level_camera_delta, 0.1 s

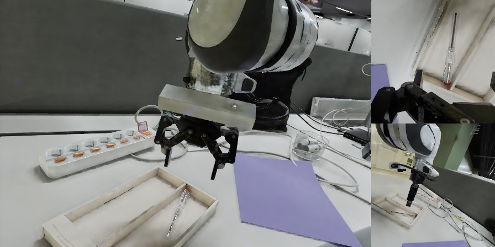R 55 258 409, 0 100 0, -98 0 20, 88. Camera 360, 7 36 93, 98 -18 0

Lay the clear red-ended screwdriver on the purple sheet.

R501499499500500500500
